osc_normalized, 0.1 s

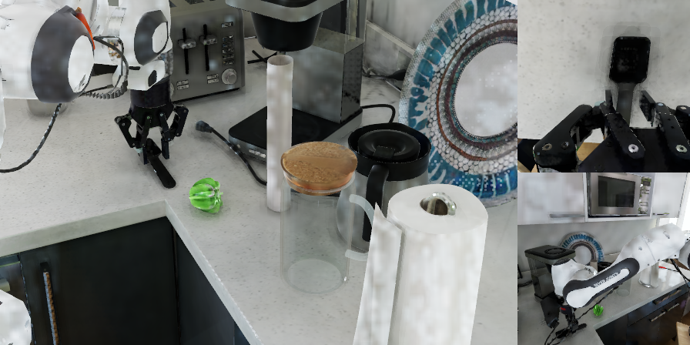R 655 202 33, -2 -1 -100, 86 -50 -2, 40. Camera -413 -708 841, 72 46 -52, 53 -85 0

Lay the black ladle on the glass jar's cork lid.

[0.000, 0.000, -0.017, 0.000, 0.000, 0.000, 0.09]
